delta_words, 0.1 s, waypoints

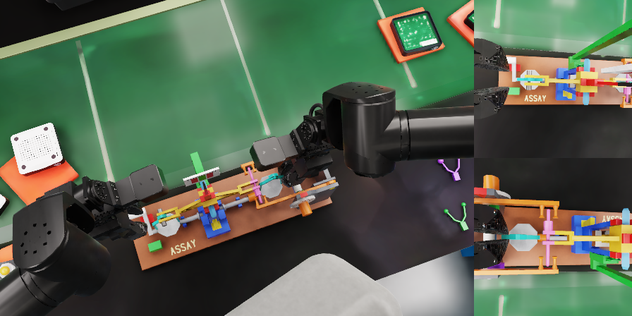R 98 1017 268, -24 97 -9, -36 0 93, 6. L -186 959 168, 24 97 8, 34 0 -94, 21. Camera 1142, 0 96 29, 100 0 0

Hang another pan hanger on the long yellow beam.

R left 4 down 7 near 1 tipaway 0 close 6 L open 1
